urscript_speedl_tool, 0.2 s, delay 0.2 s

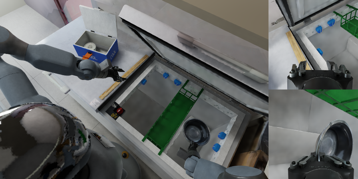R 401 1048 152, 34 78 52, 37 -62 69, 9. L -62 792 538, 58 72 38, 34 20 -92, 56. Camera 883, 0 88 48, 100 0 0

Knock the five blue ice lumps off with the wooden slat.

speedl(in_tool([-0.097, -0.053, -0.020, 0.35, -0.39, -0.31]), a=5) # right
rq_move(250) # right
speedl(in_tool([-0.010, -0.044, 0.023, 0.21, -0.02, -0.54]), a=5) # left
rq_move(118) # left
